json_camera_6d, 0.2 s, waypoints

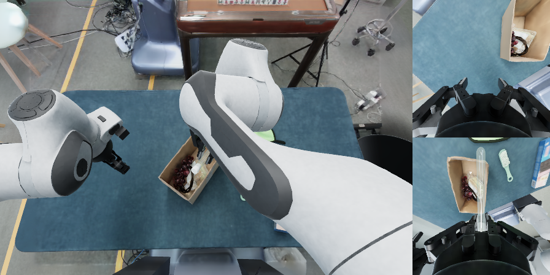R -3 55 602, -25 69 68, 85 49 -20, 19. L -277 69 629, -1 38 93, 79 57 -22, 79. Camera 869, 0 -38 -92
{"right": {"position": [-0.003, 0.055, 0.602], "rotation": [0.472, -0.525, 0.708, 0.846, 0.494, -0.198], "gripper": 0.019}, "left": {"position": [-0.277, 0.069, 0.629], "rotation": [0.610, -0.732, 0.303, 0.792, 0.568, -0.224], "gripper": 0.079}}

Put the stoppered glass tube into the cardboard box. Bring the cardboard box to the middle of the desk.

{"right": {"position": [-0.017, 0.057, 0.602], "rotation": [0.483, -0.511, 0.711, 0.836, 0.510, -0.201], "gripper": 0.000}, "left": {"position": [-0.285, 0.072, 0.623], "rotation": [0.613, -0.728, 0.307, 0.790, 0.568, -0.229], "gripper": 0.085}}
